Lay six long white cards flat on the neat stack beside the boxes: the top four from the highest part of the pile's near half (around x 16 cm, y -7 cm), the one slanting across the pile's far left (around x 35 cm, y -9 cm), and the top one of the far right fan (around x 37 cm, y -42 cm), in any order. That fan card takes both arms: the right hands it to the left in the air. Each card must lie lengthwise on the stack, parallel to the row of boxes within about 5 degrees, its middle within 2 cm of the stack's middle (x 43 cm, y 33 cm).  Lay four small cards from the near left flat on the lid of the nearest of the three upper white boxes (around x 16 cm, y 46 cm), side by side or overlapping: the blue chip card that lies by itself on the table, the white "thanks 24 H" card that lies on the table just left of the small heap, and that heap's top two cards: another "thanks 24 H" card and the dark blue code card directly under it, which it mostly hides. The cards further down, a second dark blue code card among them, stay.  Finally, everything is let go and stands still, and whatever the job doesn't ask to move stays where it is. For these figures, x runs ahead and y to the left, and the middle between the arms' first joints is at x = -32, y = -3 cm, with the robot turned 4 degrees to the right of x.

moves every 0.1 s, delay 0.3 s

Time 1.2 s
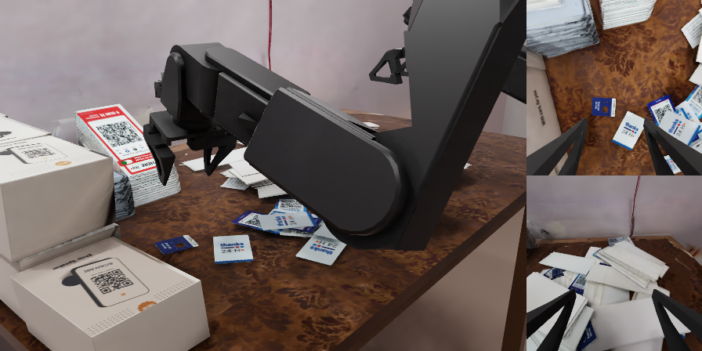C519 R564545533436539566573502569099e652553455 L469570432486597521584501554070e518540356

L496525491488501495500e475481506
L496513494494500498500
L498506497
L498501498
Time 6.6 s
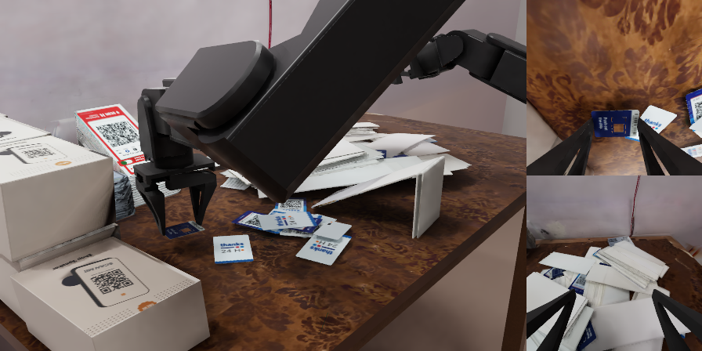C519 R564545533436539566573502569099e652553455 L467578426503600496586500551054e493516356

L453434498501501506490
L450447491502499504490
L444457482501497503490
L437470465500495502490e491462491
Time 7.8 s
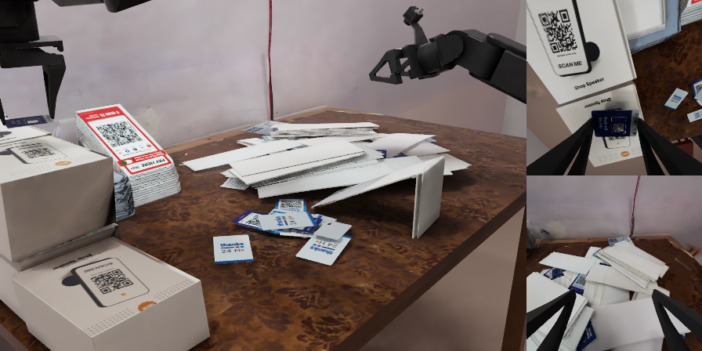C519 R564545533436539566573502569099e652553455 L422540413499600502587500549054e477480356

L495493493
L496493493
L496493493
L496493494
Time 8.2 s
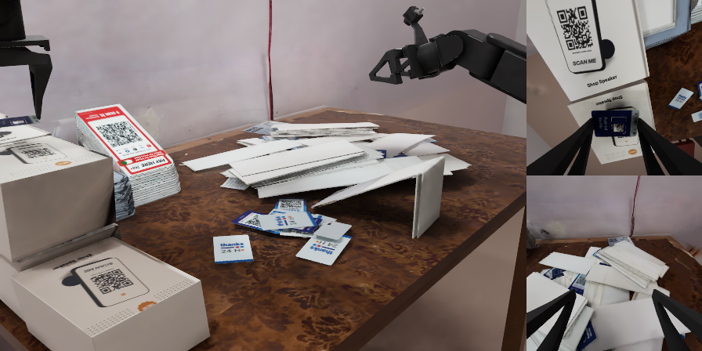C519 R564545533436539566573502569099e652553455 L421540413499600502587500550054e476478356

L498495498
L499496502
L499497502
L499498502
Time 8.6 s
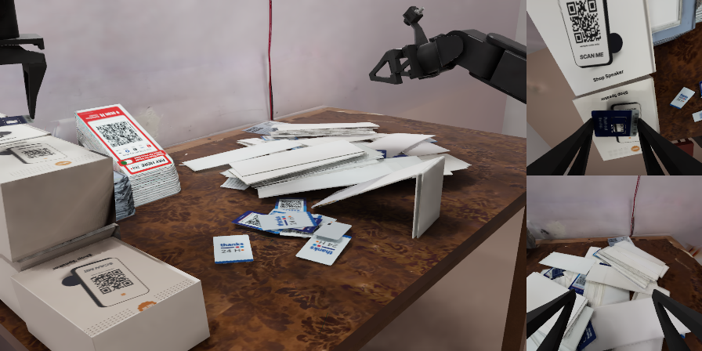C519 R564545533436539566573502569099e652553455 L420539410499600502586500551054e476478355

hold
hold
hold
hold
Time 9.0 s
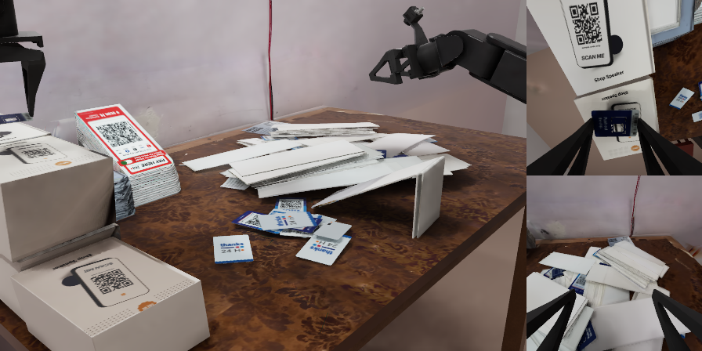C519 R564545533436539566573502569099e652553455 L420539411498600503586500551054e476478355

L502507500
L503515499
L504520497
L505524495
L504522496e498498505
L503520497e498496507
L500513493496500499490
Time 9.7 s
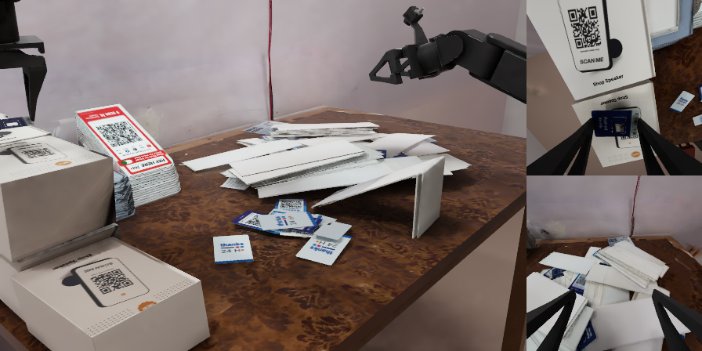C519 R564545533436539566573502569099e652553455 L420542411497600506586499551054e476478355

L497503496
L498502497
L500504498
L500504498
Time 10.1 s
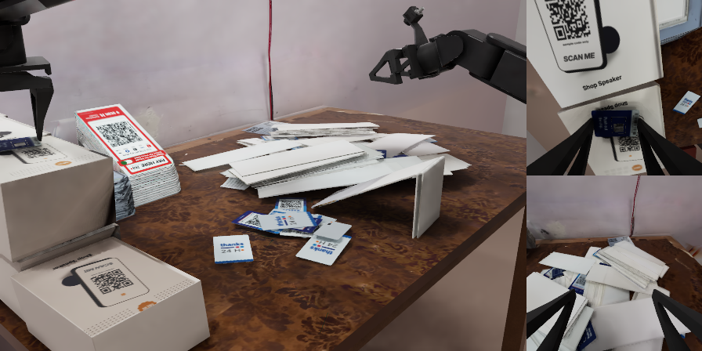C519 R564545533436539566573502569099e652553455 L421546411498600504586499551054e476478356

L500504498
L500503499
L501503500
hold
hold
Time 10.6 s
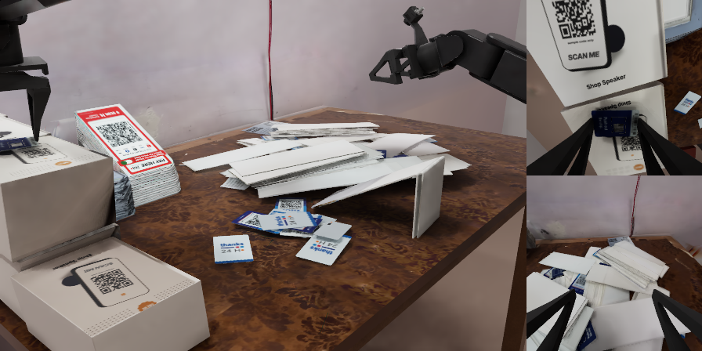C519 R564545533436539566573502569099e652553455 L421547410498600504586499551054e476478356

hold
L500501500499500500516
L500500500500500500516
L500500500500500500513
hold
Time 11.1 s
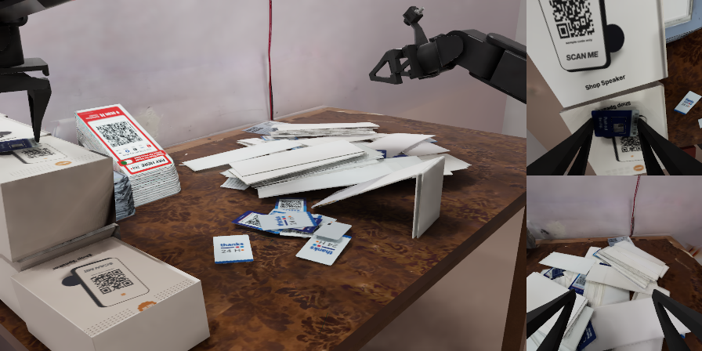C519 R564545533436539566573502569099e652553455 L421547410499600503586499551056e476478356

hold
hold
hold
L500487499
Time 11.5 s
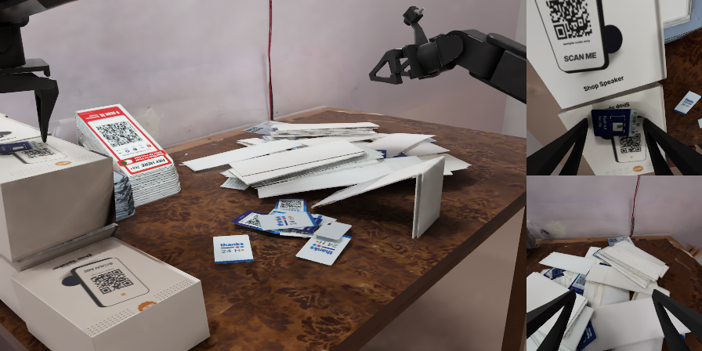C519 R564545533436539566573502569099e652553455 L421547411499600503586499551068e476477356

L501475500
L520472511501503501500
L541477521502506502500
L563489531502511501500
L574499533501513499500e503494489
L577507531501514498500e501496495
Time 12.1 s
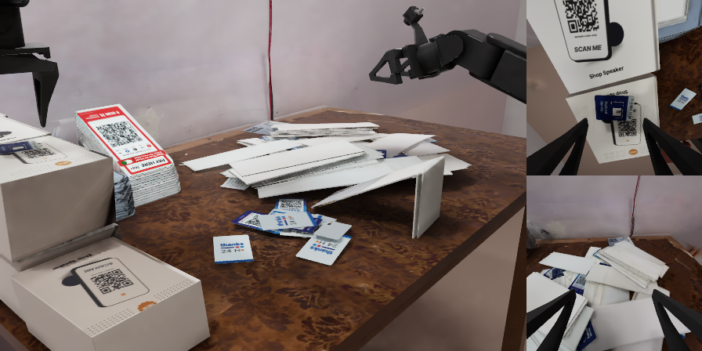C519 R564545533436539566573502569099e652553455 L428539413497600502585502552068e477475352

L574510524499514500500
L568521518500513500500
L567536511499515499500
L563550503497514497500
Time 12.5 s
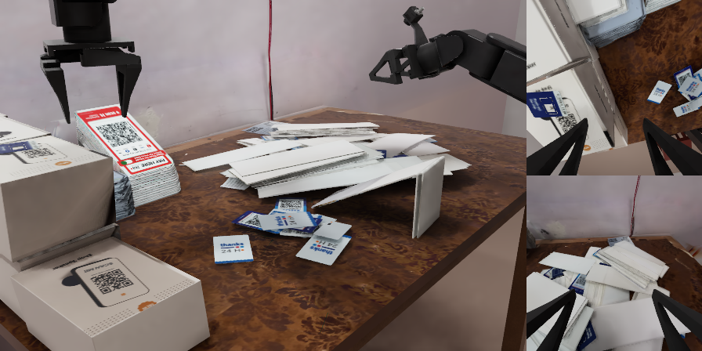C519 R564545533436539566573502569099e652553455 L453542424498600503591501542068e478476350

L558553503499514498500
L554555501499514498500
L554556496498513497500e503527515
L545553499498511497500
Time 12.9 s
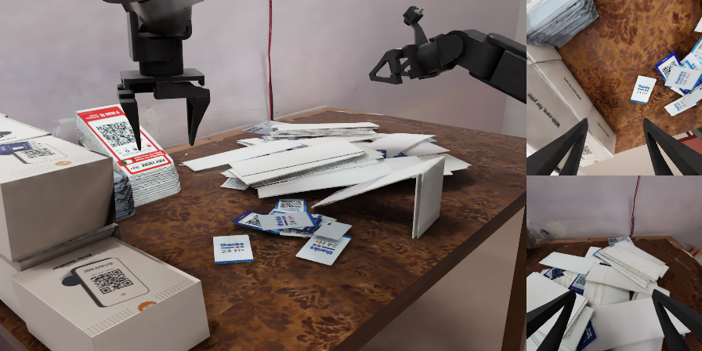C519 R564545533436539566573502569099e652553455 L473561425497600502596502527068e478483352

L536550499498509498500
L520540500499505499500
L506532496
L497521497
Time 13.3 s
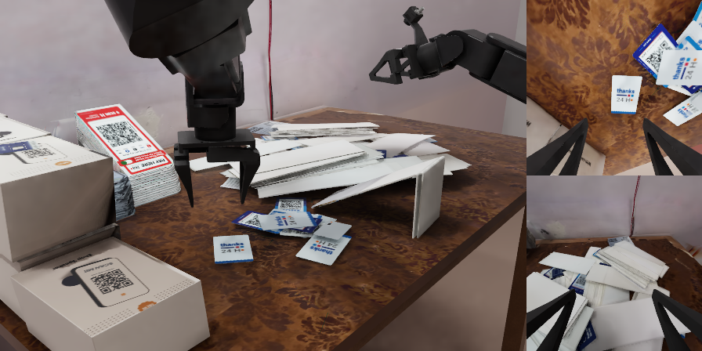C519 R564545533436539566573502569099e652553455 L488580426499600501599500513068e479491357

L498517497
L502511499
L503506498
L502502499
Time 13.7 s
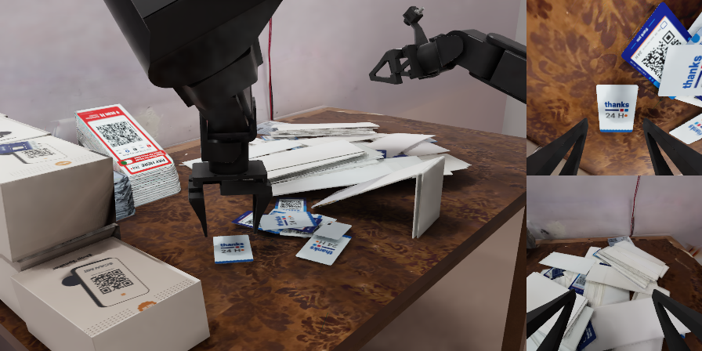C519 R564545533436539566573502569099e652553455 L487587425499600500599501514068e480496360

L501502499
L501502499
L501502499
L501502499
L501502500
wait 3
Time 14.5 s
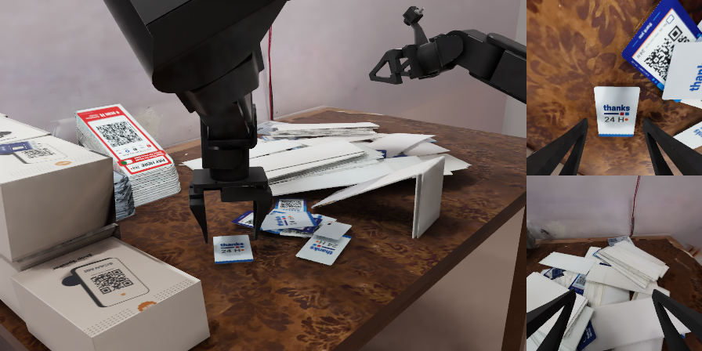C519 R564545533436539566573502569099e652553455 L488588425499600500599501513068e480497360

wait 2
L501504500
L501508499
L501511499
L500510499
L499506500
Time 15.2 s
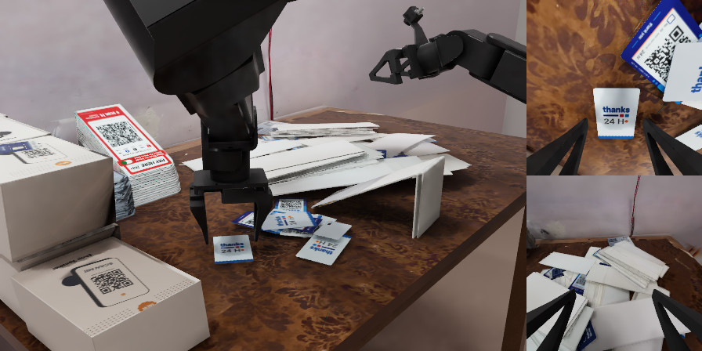C519 R564545533436539566573502569099e652553455 L488590425499600500599501513068e481498361

L499503500
L499503500
L499503500
L499503500
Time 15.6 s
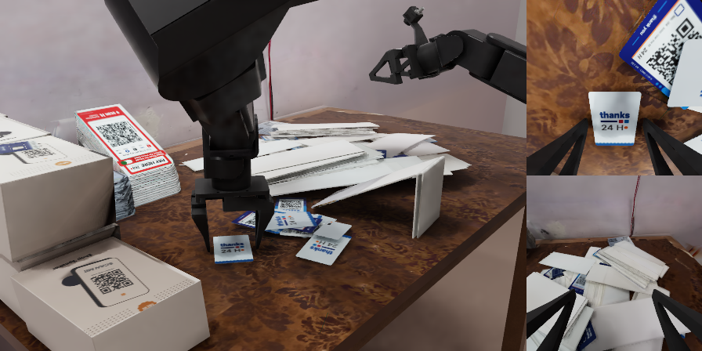C519 R564545533436539566573502569099e652553455 L488592425500600500599500513068e481499361

L499503500
L499503500500500500477
L499503500500500500477
L499503498500500500486
L500503498499500500493
L500503497499500500493
L500503498499499500493
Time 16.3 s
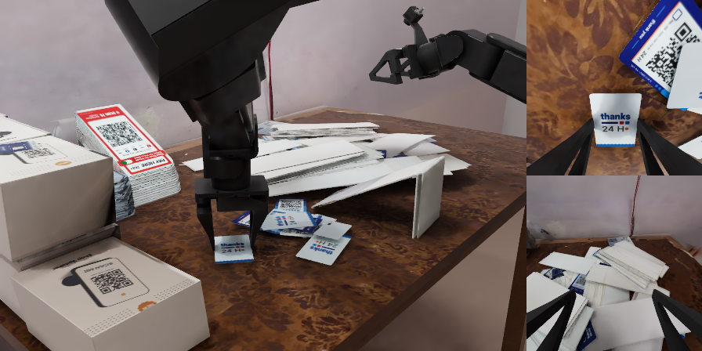C519 R564545533436539566573502569099e652553455 L488592425500600501599500512053e481499362

L500503498
L500503498
L500503498
L500503498
L500503498
L500503498
L500503498
L500503498
L500503498
L500503498
L500503498
L500503498
L500503498
R496498495499495497500 L500496498
R492496491499491494500 L500489498
R487487487500485490500 L498475498
R480480482499479487500 L497463500
R477475482500476486500 L491444501503501500490
R478476482500477486500 L486430504505501500490
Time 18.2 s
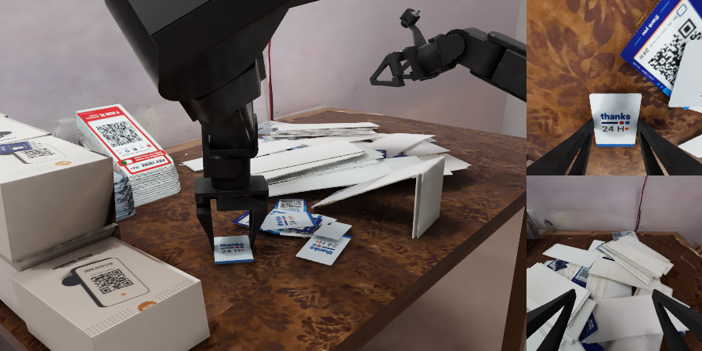C519 R561546527433552553561497579099e652551463 L488589423500600497599501513053e480495359

R478479481500477486500 L476427503505501501490
R477480479499476486500 L468431499505501501490
R478482481499477485500 L460438497505500501490
R479485483499478485500e479469560 L454441493504499502490
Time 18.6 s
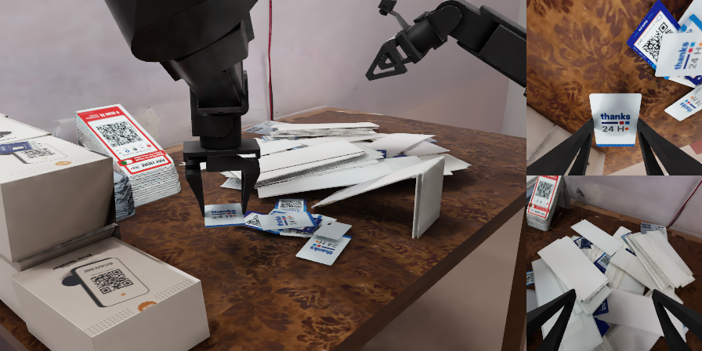C519 R554540519431566530534492594099e649547478 L483570421501600497599500512053e479486353

R479487482498477484500e484453572 L446449486503498502490
R483490485500476482500 L439456480503497502490
R483490488501479484500 L434468470503495503490
R484493488500482484500e476432557 L434477465503495502490
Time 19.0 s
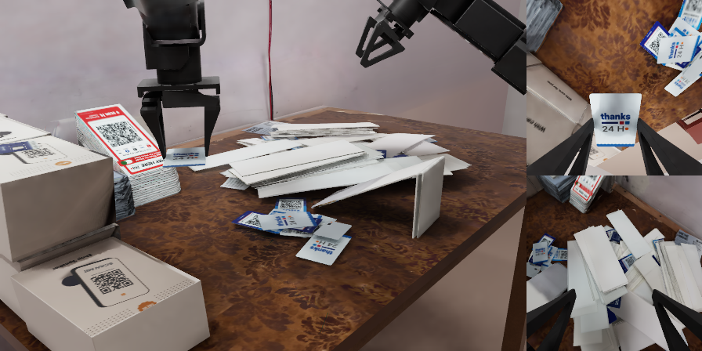C519 R544532507443582500493495600099e639533503 L467549418502600501600498508053e479474345

R490497492500487488500e480447538 L440484463501495501490
R494498501502492492500 L442485466502494502490
R499502500500497495500 L456490475502495502490
R499504500e499481511 L466494480502495502490
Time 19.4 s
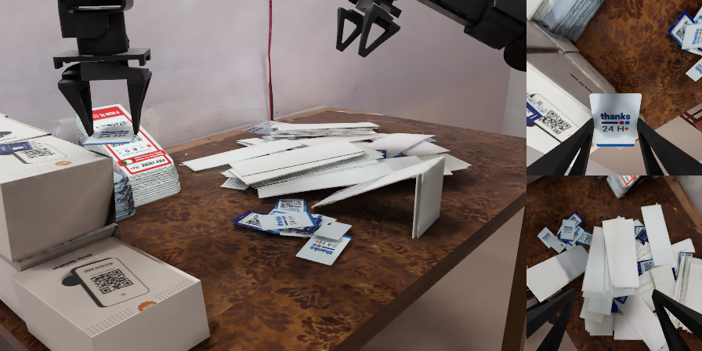C519 R538528502458590488469499595099e633515522 L446543405501600501600498508053e480469341

Re501477513 L480501490502497502490
R502498507503499499500 L487505496
R502499504 L496509501
Re502481509 L500511503
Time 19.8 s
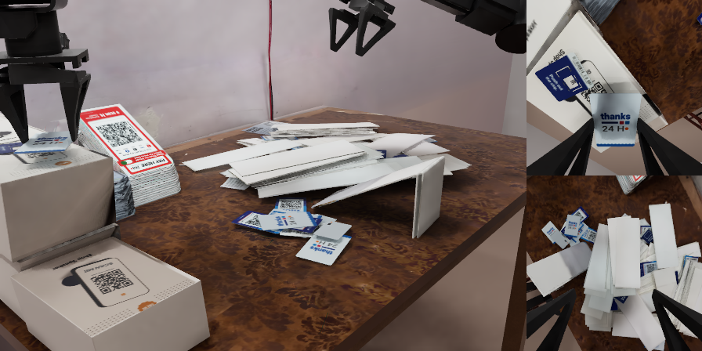C519 R538529500462591486467501594099e631508526 L435543398500600502599500513053e480468341

Re502481509 L501507501
R503499506503500499500
R500498503 L499498501
L499498501
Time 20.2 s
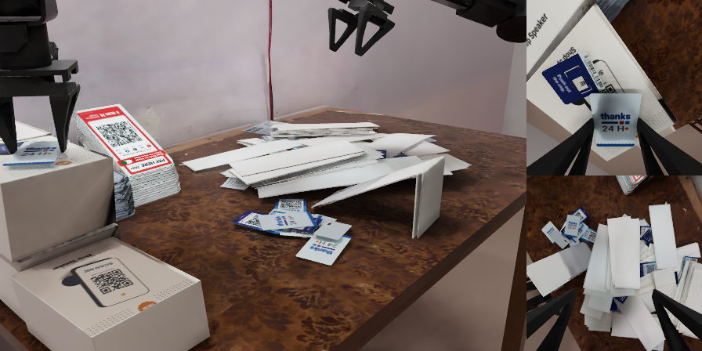C519 R538530501463592486467501594099e631503528 L434547398499600504599500513053e480469342

L500498501
L500498501
L500498501
L500498501
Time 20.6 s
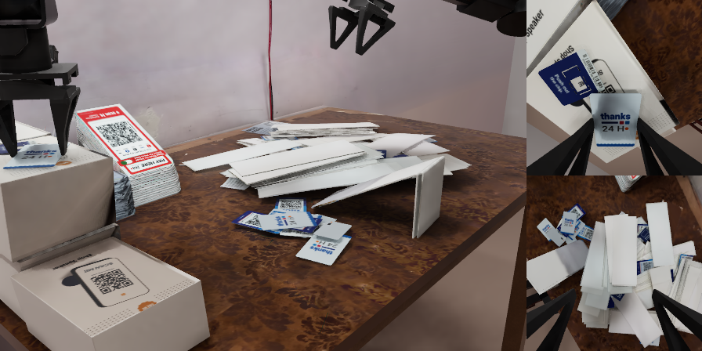C519 R538529502462591487468500595099e631501529 L434547398499600504599500513053e480470342

L500498501
L500498501
hold
hold
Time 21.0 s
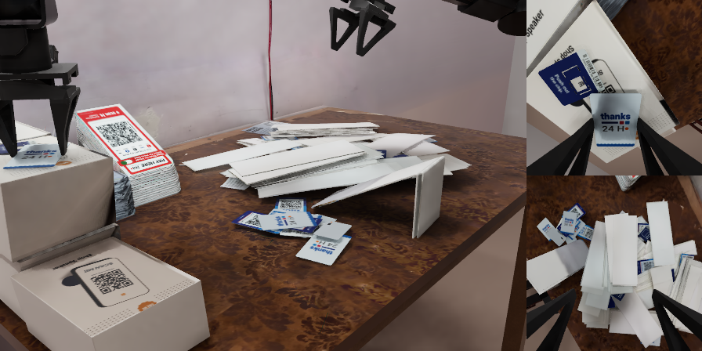C519 R538529502462591487468500595099e632501530 L434547398499600504599500513053e480470342

hold
L500500500500501500516
L500500500500501499516
L500500500500500500513
hold
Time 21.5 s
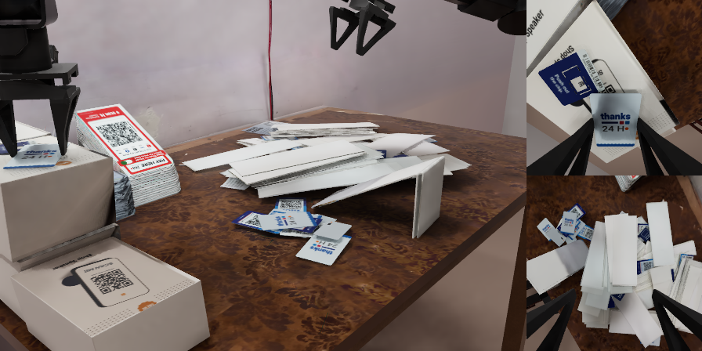C519 R538529502462591487468500595099e632500530 L434547398499600504599500513055e480470342

hold
hold
hold
L500488500
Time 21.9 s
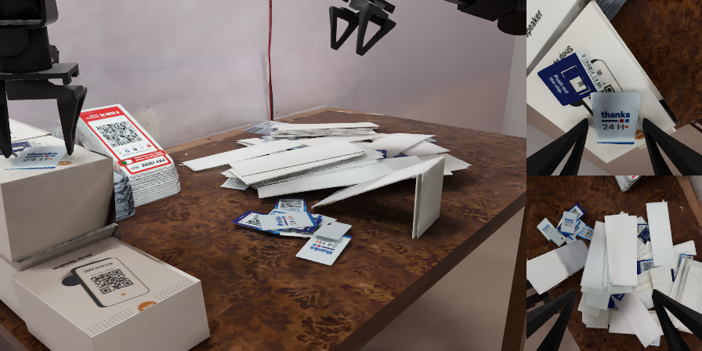C519 R538529502462591487468500595099e632500530 L434547398499600504599500513067e480469342

L501475500
L518473515501500500533
L535478527502500501533
L557492540502504500521
L566499544501505499500
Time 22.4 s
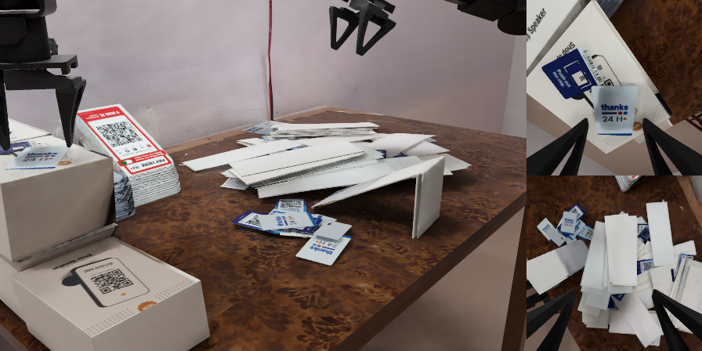C519 R538529502462591487468500595099e632500530 L435541398499600501599501517079e480468341

L569507543500506498500
L569513543500505498500
L568522543500505498500
L566528539500506498500
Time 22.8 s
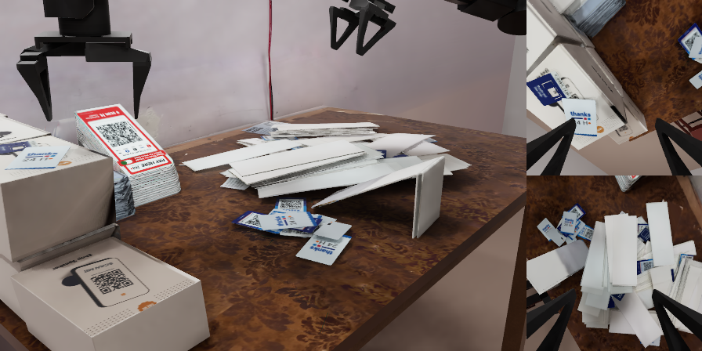C519 R538529502462591487468500595099e632500530 L453539412497600502598502519099e480469341

L562536535499505497500
L559538534499504498500
L558541533499503498500e496530546
L559541532500503497500e499531548
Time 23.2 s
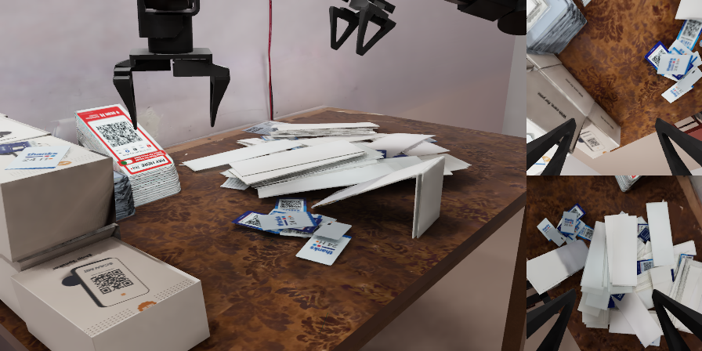C519 R538529502462591487468500595099e632500530 L477550429498600501598502518099e477479354

L556539530499503498500
L555539531499502498500
L547543524498502498500
L535546519
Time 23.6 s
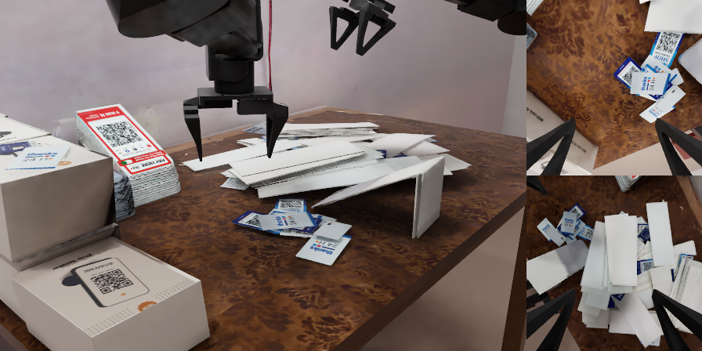C519 R538529502462591487468500595099e632500530 L494564441498600501598501519099e477490369

L512540506
L500533498
L496523496
L497519497
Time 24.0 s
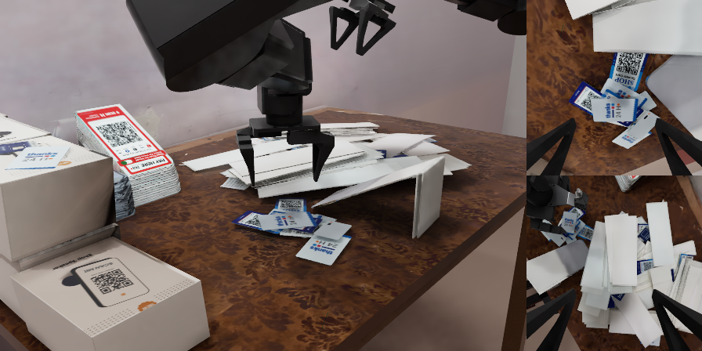C519 R538529502462591487468500595099e632500530 L509580450501600501599499516099e481502382

L501512499
L501507499
L500504499
L500504498
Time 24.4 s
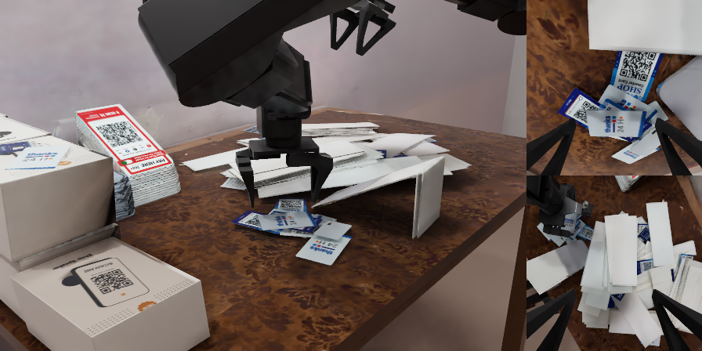C519 R538529502462591487468500595099e632500530 L508585449500600500599500517099e482505383

L500504498
L501503499
hold
hold
hold
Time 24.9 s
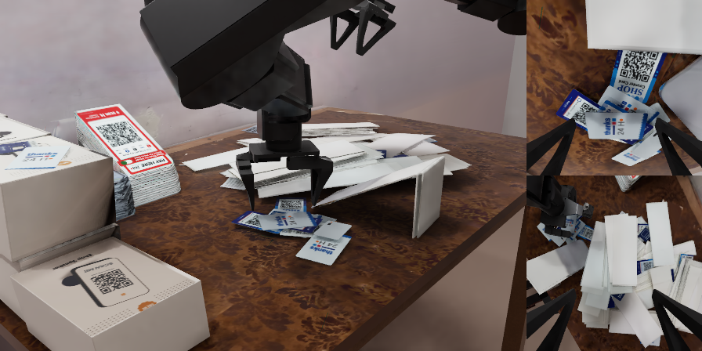C519 R538529502462591487468500595099e632500530 L508586449500600500598500517099e483505383

hold
hold
R504511504501500495460 L500505500
R507522509503500490460 L500509500
R513541518505501482464e491485505 L500511500
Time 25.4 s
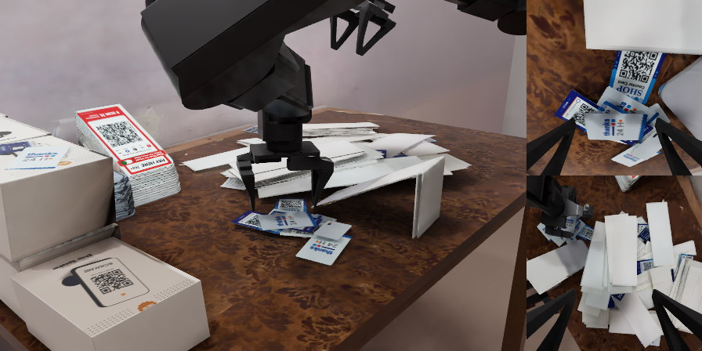C519 R538529502462591487468500595099e631500530 L508586449500600500599500517099e483506384

R516554526507502476484e484483506 L500511500
R520561532509502473500 L499506501
R520564531509503473500 L500502500
R513562519506502480500
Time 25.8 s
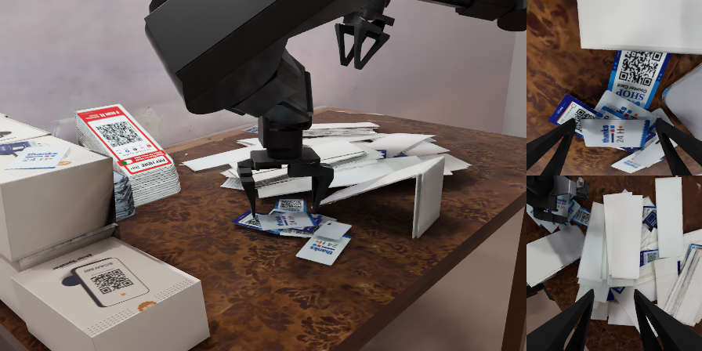C519 R543542506482598493466500594049e628498530 L508589449500600500599500517099e484507384

R507558510503502487500e475502495
R507545505501502493500e482497498
R508533505501500495500
R498511505 L500500500500500500478
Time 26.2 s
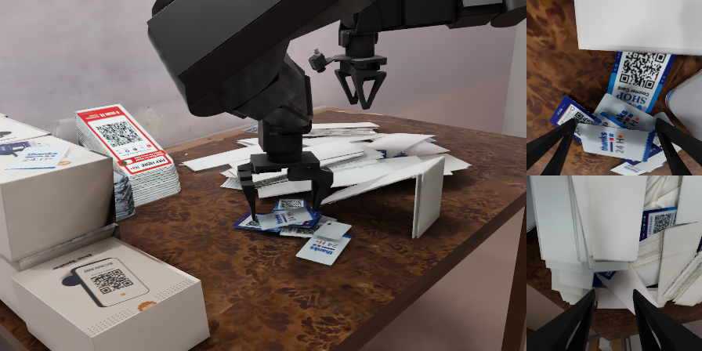C519 R549563515507600502468500595049e622497530 L508590449500600500599500517099e484507385

R497503503 L500500500500501500478
R496501500 L500500500500500500488
R496501499 L500500500500500500493
R496501499 L500500500500500500493
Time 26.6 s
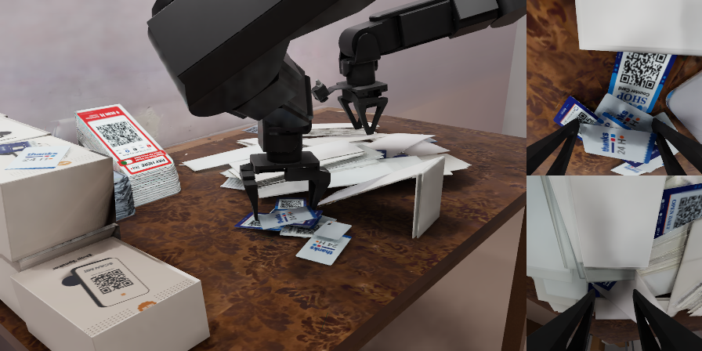C519 R552571516512599502469501595049e619497530 L508590449500600500599500517084e484507385

R496501499 L500500500500500500493
R497501499
hold
hold
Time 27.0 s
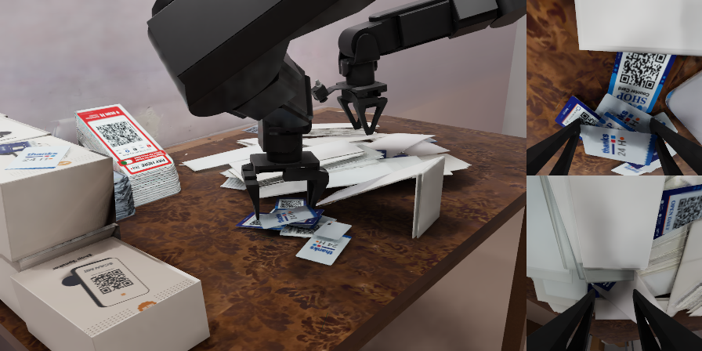C519 R551572516511599503469501595049e619497529 L508590449500600500599500517085e484507385

hold
hold
hold
R501507498501501498500 L500492500
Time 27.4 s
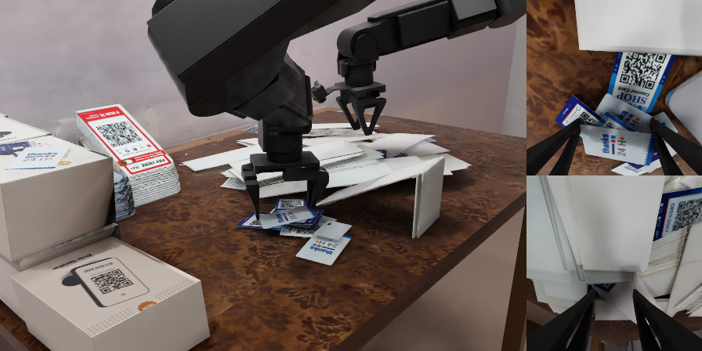C519 R551572516511599503469501595049e618497529 L508590449500600500599500517085e484507385

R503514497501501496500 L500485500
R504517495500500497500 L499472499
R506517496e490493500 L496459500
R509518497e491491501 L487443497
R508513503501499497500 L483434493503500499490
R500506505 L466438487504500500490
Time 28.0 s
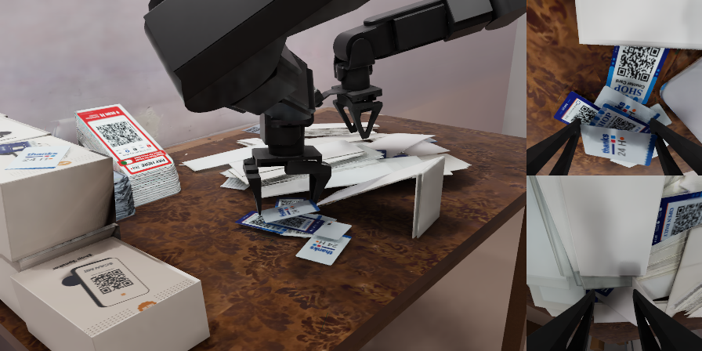C519 R550576514512599503470501595049e615497528 L508583448499600497599501517085e482503382

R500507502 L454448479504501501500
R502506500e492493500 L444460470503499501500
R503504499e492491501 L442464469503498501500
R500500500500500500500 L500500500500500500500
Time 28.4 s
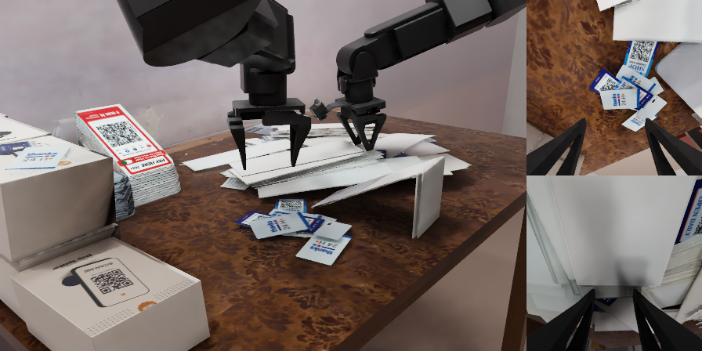C519 R551580515514599504469501595049e613496529 L497563442501600499599499515073e477491372

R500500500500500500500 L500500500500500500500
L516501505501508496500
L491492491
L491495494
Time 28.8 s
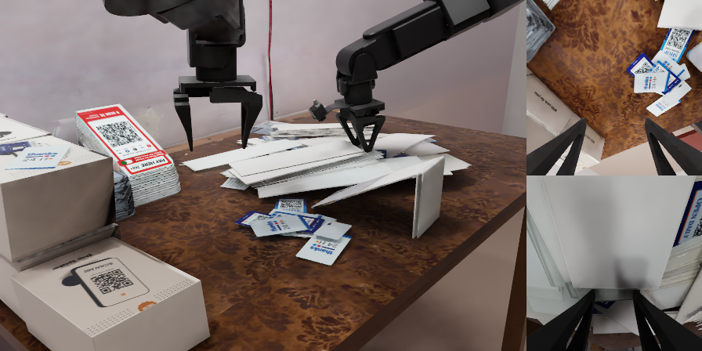C519 R551581516513599504469500595049e612494529 L490558438502600500599498512073e476482361

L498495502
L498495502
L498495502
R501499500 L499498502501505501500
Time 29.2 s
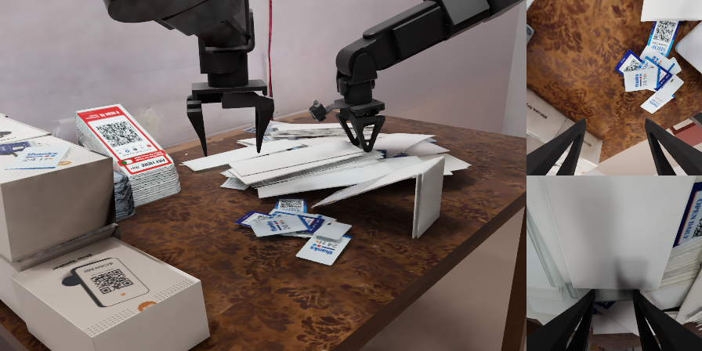C519 R551581516513599504469500595049e612494529 L488558434503600499599498513073e476483362

R501497500 L501501502501510501500
R497497499 L504507501501518500500
R494498498 L505513499500525500500
R491500497e487493499 L504517497499528501500
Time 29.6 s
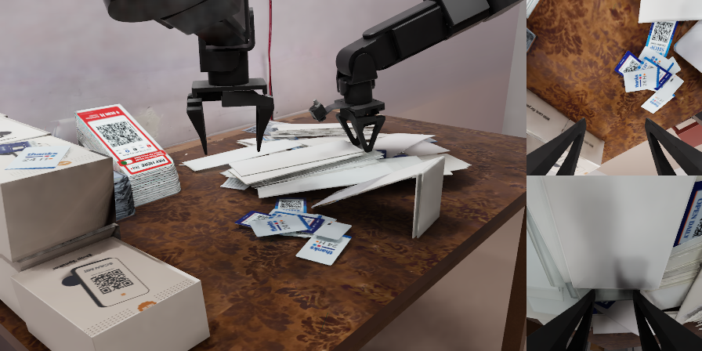C519 R551580516513599504469500595049e611493529 L489557435502600500600498505073e476483362

R490500496e485492498 L505517500499529502500e497496515
R491500500 L507516501499530501500e497497518
R494502498 L506516501499530501500
R497502498 L505517500499529501500
